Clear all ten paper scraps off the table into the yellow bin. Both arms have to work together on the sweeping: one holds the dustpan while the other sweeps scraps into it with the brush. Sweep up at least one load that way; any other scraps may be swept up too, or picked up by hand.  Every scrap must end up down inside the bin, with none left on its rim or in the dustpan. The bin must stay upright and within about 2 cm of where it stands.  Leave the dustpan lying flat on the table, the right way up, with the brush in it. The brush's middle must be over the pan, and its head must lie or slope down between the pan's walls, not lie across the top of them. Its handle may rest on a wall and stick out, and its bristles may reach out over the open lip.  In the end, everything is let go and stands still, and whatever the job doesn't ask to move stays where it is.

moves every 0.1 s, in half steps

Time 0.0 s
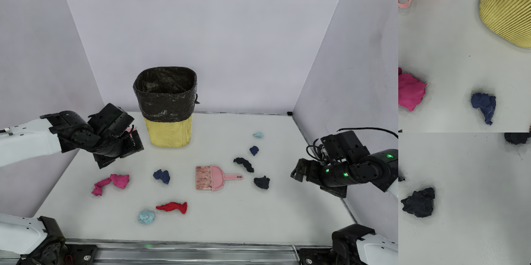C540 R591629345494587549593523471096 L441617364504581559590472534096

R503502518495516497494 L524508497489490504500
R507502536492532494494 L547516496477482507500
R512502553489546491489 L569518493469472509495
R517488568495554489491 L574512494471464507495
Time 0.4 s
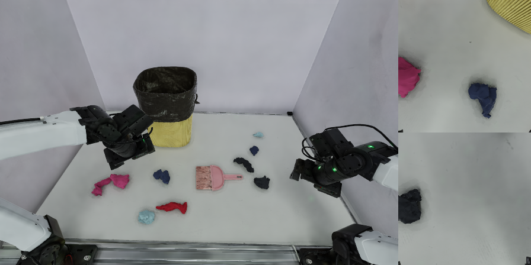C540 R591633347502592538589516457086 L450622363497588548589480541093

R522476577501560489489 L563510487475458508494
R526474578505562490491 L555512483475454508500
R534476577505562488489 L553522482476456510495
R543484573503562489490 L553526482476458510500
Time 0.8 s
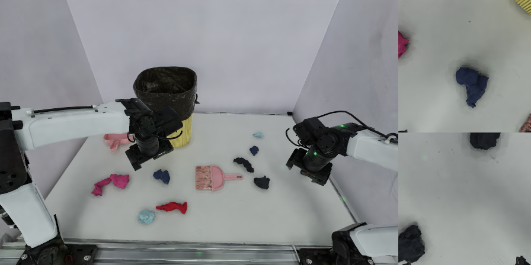C540 R593634357516594531575509435071 L462626363486593535580489559087

R554490567498558488493 L545528484480468508500
R556492558499548490500 L535526485483476507500
R550490547497538490500 L526520488489484505500
R540486534500528492500 L517508488493490504500
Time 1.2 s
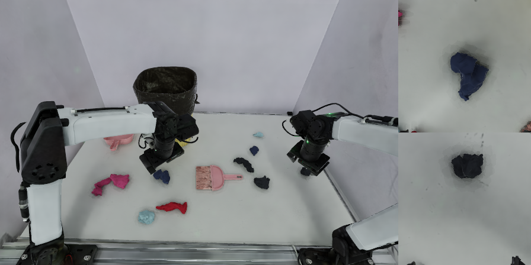C540 R599636365524594523560504420067 L468632363480594527574496567087

R533486527500520492500 L517506493495496504500
R532486522500514492500 L513504496497502503500
R531488520500510492500 L515504500
R529488520500508492500 L513504500499506502500
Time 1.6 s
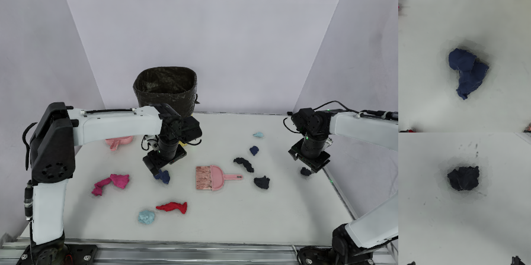C540 R602637369526595519553502415067 L470634363479595525573499569087

R527486519500508494500 L515504502499506502500
R525486522500506494500 L518504503499508502500
R525486522500506494500 L520504504501508502500
R522486518500504494500 L518502505500508500500
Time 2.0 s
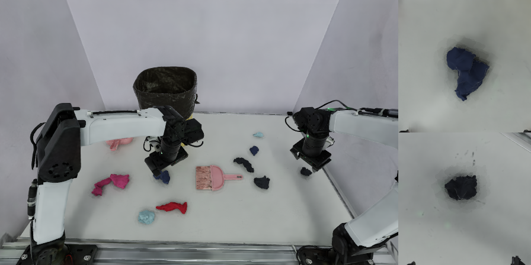C540 R605638371526595517550501413067 L471636363477594524574501568087

R517484514500502494500 L516496504502508499500
R512482511502500493500 L514492504502506499500
R509482510502500493500 L513492502
R509482510502500493500 L511492503
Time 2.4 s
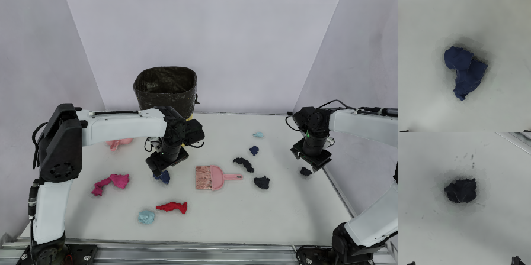C540 R605638371527595516549501413067 L471637363478594524574501567087

R511482509502500493500 L511490501
R511484507502498493500 L509492501
R509492501 L502494499
R508496498
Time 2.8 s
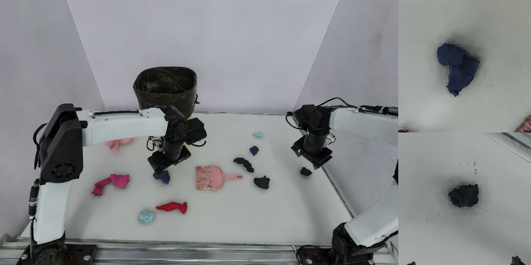C540 R606636372528594518550501413067 L474635364480595525575499566087

R504498499 L493500498
L493500498
L494500500
L496500499
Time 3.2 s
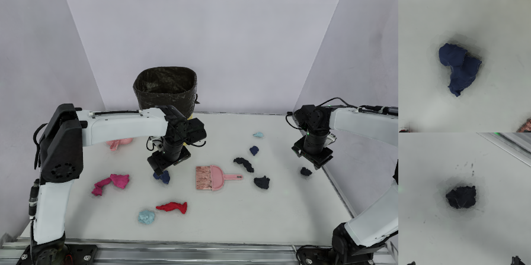C540 R607636372530594517550500413067 L473635363479595525576499565087

hold
hold
hold
hold
R509522508504496511500 L488512510494508487500
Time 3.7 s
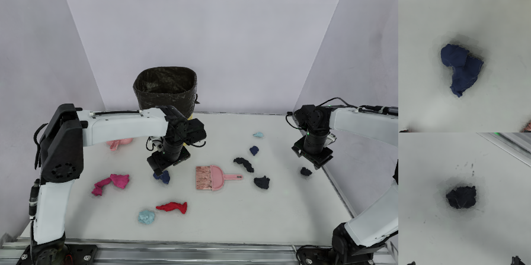C540 R607636372530594517550500413067 L473636363478594525576500565087

R519544513506490521500 L478524517486518475500
R524566518506488527500 L471540521479526465500
R517584516507484529500 L473536527477530453500
R505582524499488525500 L491540532477526453500
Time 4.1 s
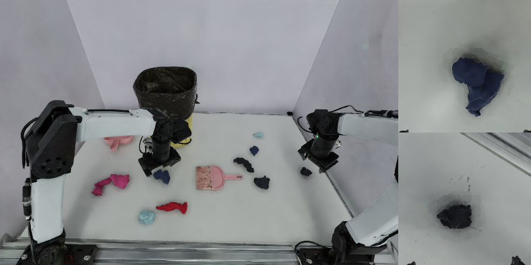C540 R614643373522596518550505414067 L464644365487598514581503559087

R502584529490494522500 L503550530478526461500
R502580527484498515500 L511558528476522470500
R499558523487500512500 L509558516479518479500
R495534525497502509500 L507562508481510487500
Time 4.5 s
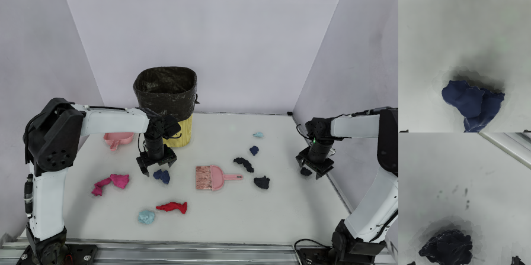C540 R616655375517598508550498413067 L462651370497600504585501552087

R491520519500502508500 L510550505487504491500
R491518513500502506500 L512538505491502492500
R490524509500502506500 L510534505496500493500
R492524507500502508500 L511526509499498490500
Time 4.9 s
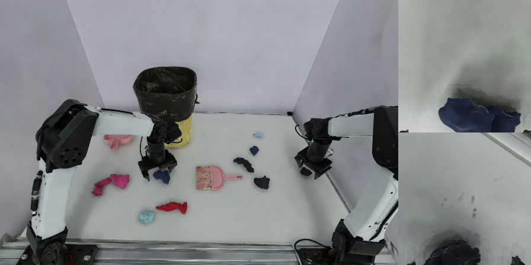C540 R616657376517598507550497413067 L462657369495600499586505550087

R492520507502500508500 L512518511501498489500
R492520507502500508500 L509520508499498490500
R489522504502500508500 L505524503498498492500
R488526502502500508500 L504528501498498492500
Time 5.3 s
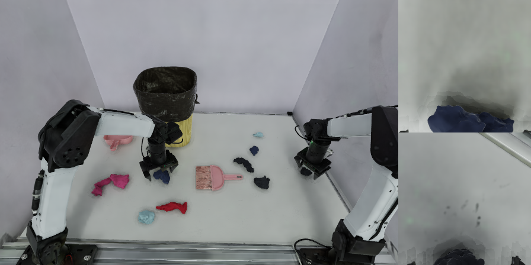C540 R617659377517598507549498413067 L463658370496600500587503550087

R487530500500500506500 L504530501498498492500
R486526496500500506500 L502526499498498492500
R487526491498500507494 L501522498496498493494
R486522490498500507494 L501518498496498493494
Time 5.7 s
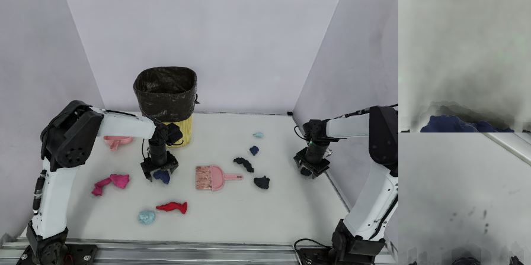C540 R617660379517598509549499413063 L464660371497600500587503550083

R486520488498500507489 L501514496496498493489
R485520486498500507489 L499514498498498492489
R487522485496500507489 L501512498498498492489
R487518485496500507489 L499510498498498494489
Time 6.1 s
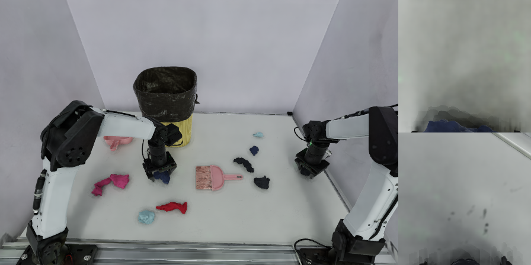C540 R616661378516598509549500413048 L464662371499600500586501550068

R489512493497500505489 L501506498499498496489
R492508494499500502489 L498506494498498499489
R495508491496500501489 L494504494498500501489
R498506488496500501489 L494504494499500502489
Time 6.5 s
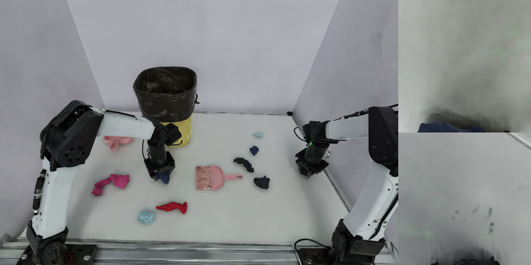C540 R616662379515598510549501413033 L464662371501600500586499551054

R499506490496500501489 L494504494499500502489
R499506490496500501489 L494504495499500502494
R499506490496500501489 L494504495499500502494
R499506490496500501494 L494504495499500502494
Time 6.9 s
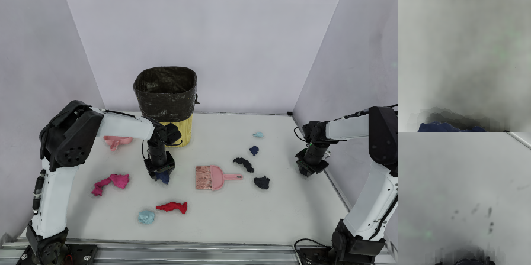C540 R616662379515598510549501413029 L464662371501600500586499551054

R499506490496500499494 L494504495499500502504
R499506490496500499494 L494504495
R499506490496500499504 L494504495
R500506492 L494504495
R500506492 L494504495
R500506492 L494504495
R500506492 L494504495
R500506492 L494504495
R500506492 L494504495
R500506492 L494504495
R500506492 L494504495
R480466502504490499500 L493470498504504499500
R460424512512478498500 L494434500507508496500
R436396524522466497500 L493404504516514491500
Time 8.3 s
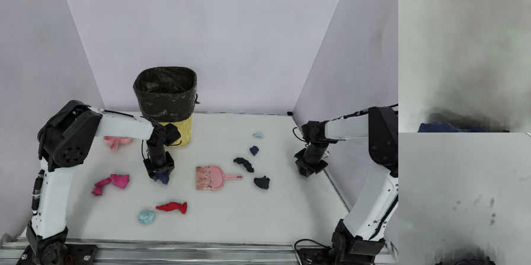C540 R613660378514599510553501415029 L464660371501600500587499549054

R422372540534456496500 L496374514525518486500
R420366554541454496500 L497360518533522484500
R423372557543452495500 L495364518535524483500
R423378561543452495500 L493380517533526486500
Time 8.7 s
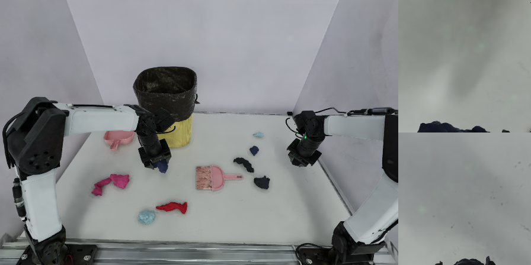C540 R602648381511596524568510427029 L464645373511599512590485541054

R421374568545452497500 L490392516533526490500
R415366578551452497500 L493396519533526490500
R439386569546466499500 L496420516527518494500
R436382570548466500500 L498416520529518493500
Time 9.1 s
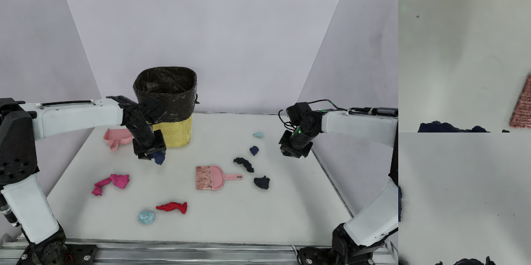C540 R590638386505592538583517447029 L463632374518596523593476527054

R430376572551464501500 L497412524533518492500
R441386566544470501500 L499424523529514493500
R427372570551466503500 L498410528534516489500
R422364572555466502500 L501402531538518488500
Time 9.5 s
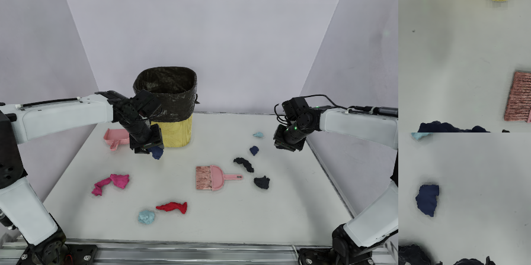C540 R583632390499588548590522462029 L462625376523593530594471518054

R434376564549472504500 L502416529533514490500
R422362568554468504500 L503408530536516489500
R417354571558466505500 L506402534539518490500
R433366562552474505500 L507414531534514489500
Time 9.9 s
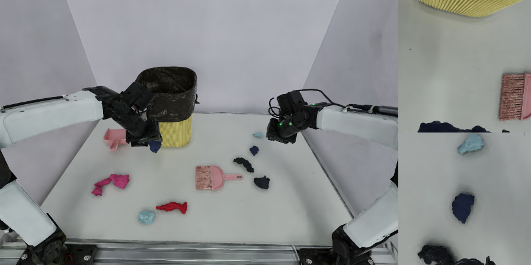C540 R573624396492581558594525478029 L461618378527589537595468508054

R417356565556468506500 L507400536538514488500
R443378553546478507500 L509412531532510488500
R430368559552474505500 L509398535538512488500
R414360562556470506500 L510382541544516487500
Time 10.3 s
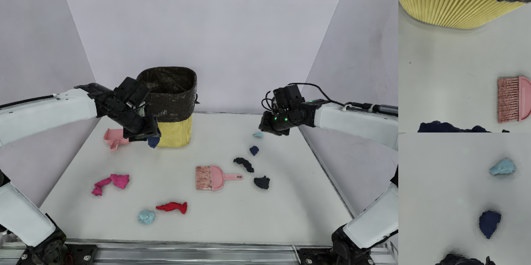C540 R565617400484573567596527493029 L460613380530586543595467500054

R427372554550476506500 L512388538542512487500
R417368557552474507500 L511372543546514486500
R418370559552474507500 L513366544550516485500
R430382553546478507500 L512380540544514487500
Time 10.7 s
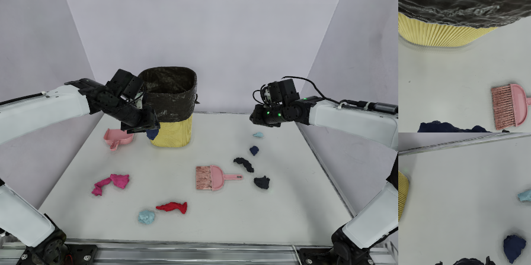C540 R555609405476564573596527508029 L460605384533580551594467490054

R422374551550476508500 L513372542548514485500
R417368549553476509500 L513364544550516487500
R432374544547480509500 L516376537544512487500
R424368544549480510500 L513366542548514485500
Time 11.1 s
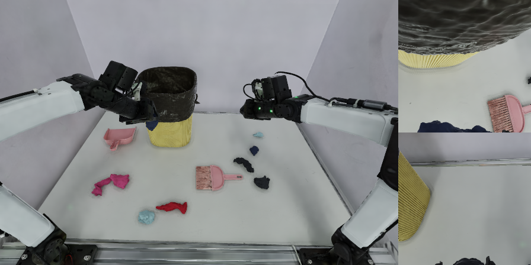C540 R546604410468555577594526521029 L460598388537573558593468481054

R423366542551480509500 L513358542552514486500
R436376536545484511500 L511372536546512486500
R427374535547482511500 L510362541550512487500
R425370535550480512500 L512354545555514487500
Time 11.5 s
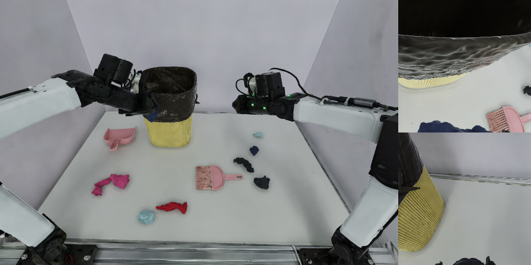C540 R538599414462547580592523530029 L460591393541565564591470473054

R438374531545484511500 L511366536548512487500
R430370530548484513500 L512358545553512488500
R425366527550482514500 L512358546554512492500
R437370526546486513500 L510372541548510492500
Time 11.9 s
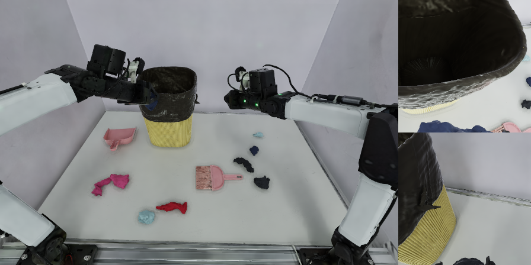C540 R529594418456538581590520540029 L460581398544555571590474464054

R430370524548484514500 L511370551550510493500
R425366523548484514500 L512376559550510493500
R439370521545488516500 L513392550544510493500
R431370519546486515500 L513384557546508494500
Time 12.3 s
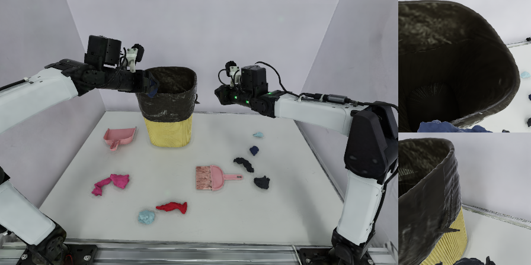C540 R521590421450529582587517547029 L460574405546546576589480459054

R429370515549486516500 L512376559549508496500
R418362519553484517500 L513360571555508494500
R431372513547486517500 L509374558548508494500
R427372508547486517500 L508386554546506494500
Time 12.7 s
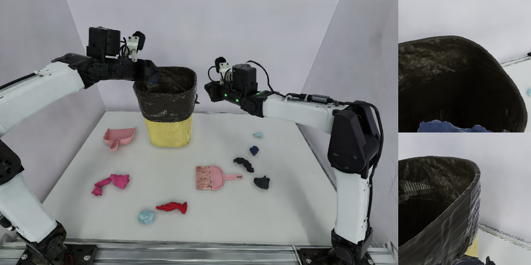C540 R511586425445520581583513554029 L460567414547536581588486455054

R425366508548486519500 L509390550542506493500
R441368506544490520500 L509396537538506493500
R436372503544488520500 L508394541538504493500
R430378498544488520500 L507398544538504493500
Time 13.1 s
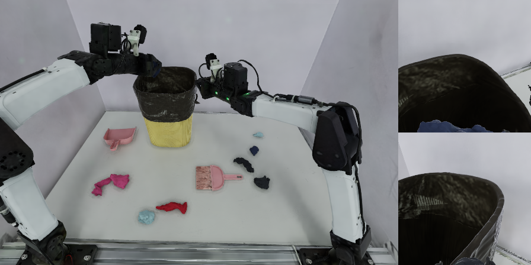C540 R502582427440511580580509559029 L461563421548530583588491453054

R415370503549486525500 L508392554539502492500
R408374499549486525500 L507396558539502492500
R406384493547486525500 L506402559535502491500
R409386490546486528500 L507402556535502491500
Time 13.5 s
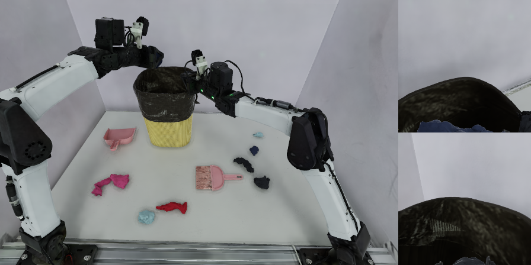C540 R486577431435495576575505566029 L462557432548522585588495452054

R437388486541490525500 L505406538531502491500
R469394480534494521540 L503416516527502492535
R497404478526496515540 L503424497523502493535
R510400478523498514530 L503424491523502493525
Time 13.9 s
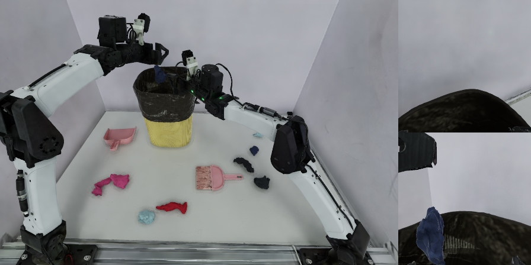C540 R478576432432488573573503568067 L462556437547519586588497452088

R513400479521498514500 L503422491523502493500
R513400481522500516500 L503422491523502493500
R513400481522500516500 L501430491521502494500
R513408481519500515500 L502452493515502495500
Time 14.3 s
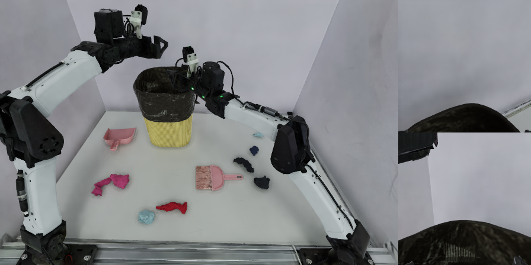C540 R478571431432483572573503569069 L462548436548511587588498452088

R510434484516500510500 L503478495506502498500
R534470494503498495500 L499512471496506507500
R559492501494496479500 L497534449489510518500
R585504505487494471500 L494558426483512526500
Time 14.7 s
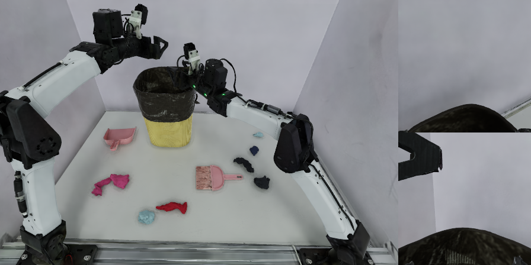C540 R481568430430483570571499571069 L462549434550512586586501450088

R605504510485496465500 L492562412480514529500
R610516510483496464500 L490566407478514532500
R598544506479494460500 L488574407476516532500
R582570500474492458500 L491590411473516533500
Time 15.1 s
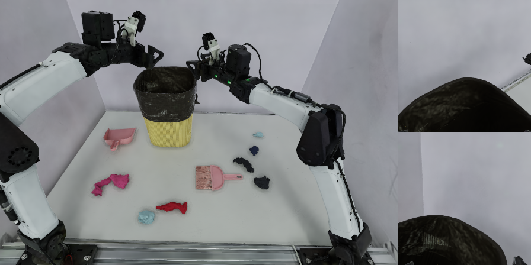C540 R499564433429494570571492570069 L459554422552522582583510445088

R577588497470492457500 L494602412471518534495
R578594495471492459500 L495604409471518534495
R583590491471494459500 L497604407471520534500
R589582490472494463500 L498602404473520533500
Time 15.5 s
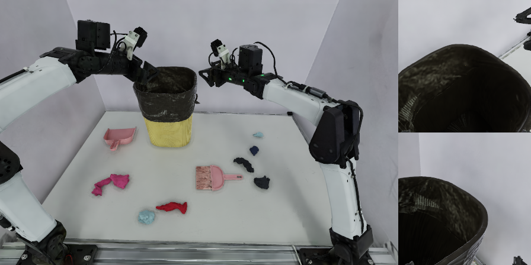C540 R510573434428514568567487573069 L458563412554536576577516438084

R590576487474494464500 L495598403472522532500
R589578483474494464500 L495600401474522531500
R588584479473494466496 L493600402472522532500
R585588478471494467500 L494604399472522532500
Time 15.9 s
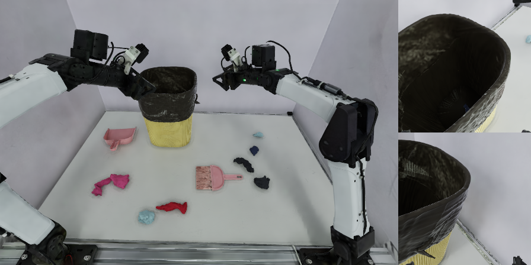C540 R524580434431529566564482575068 L457572400555548568569521430084

R585588476471494467500 L493602402471522530500
R585586476472494469500 L490606400471522530494
R586588474472494471500 L490604399471522530494
R585586472471494473500 L489604397471522530500
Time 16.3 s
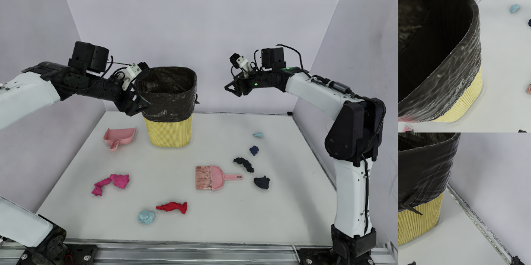C540 R534588435434541563561480577066 L456581391554558561560523424079

R585586470471494473500 L489602397471524528500
R584584468472494475500 L487602397471524528500
R582584467470494476500 L485602398471522528500
R582588467468496478500 L487604395471524528500
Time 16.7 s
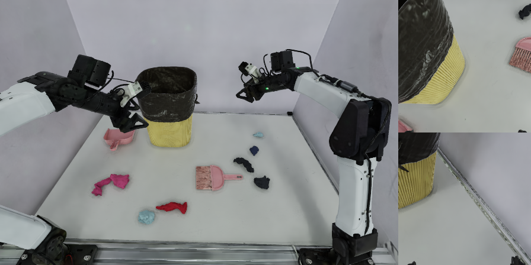C540 R549597434440554559558479579066 L455591378553568550548524416079

R579590465466496479500 L484604392471524528500
R578594468467496481500 L480602395471522528500
R578600468466496483500 L480602393470522526500
R578606468464498484500 L480602395470522526500
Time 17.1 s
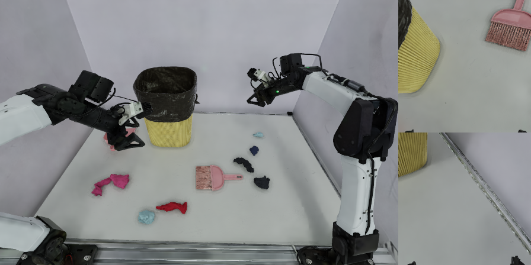C540 R561602433445563555557479580066 L455601366551576540537522410079

R576614468462498486500 L478602394471522528500
R576624468459500488500 L476600394469522528500
R574632467457500490500 L474600395469522528500
R573634465455502491500 L470600396469522528500
